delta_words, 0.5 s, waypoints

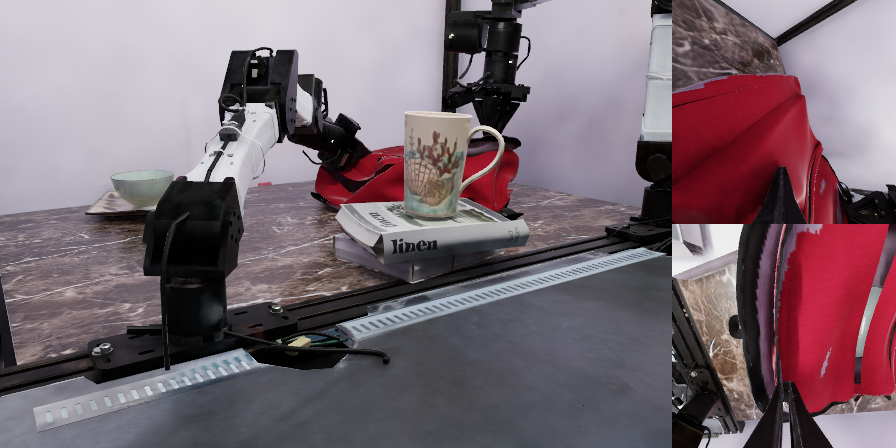R 283 117 1093, -8 100 -4, -44 0 90, 8. L 64 167 1237, 72 32 61, 47 -87 -10, 0. Camera 269, 0 25 97, 100 1 0

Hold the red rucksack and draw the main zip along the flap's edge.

R right 5 up 2 away 4 ccw 3 close 4 L left 2 down 16 near 2 tipnear 2 tipleft 1
